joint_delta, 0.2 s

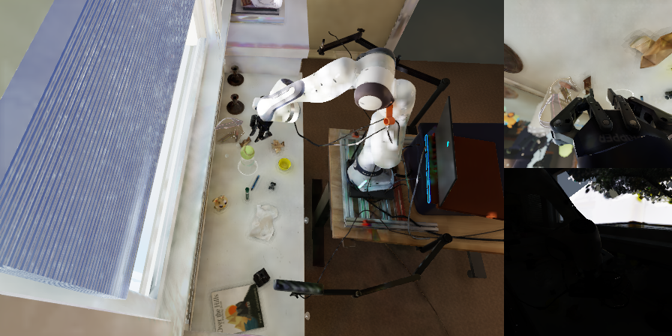R joints -3 10 -11 -139 62 157 -109, 528 -120 67, 39 23 -89, -62 78 -7, 38. Camera 473 728 1394, 4 -46 -89, -100 -7 0

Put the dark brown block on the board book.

R489511500515523484453501
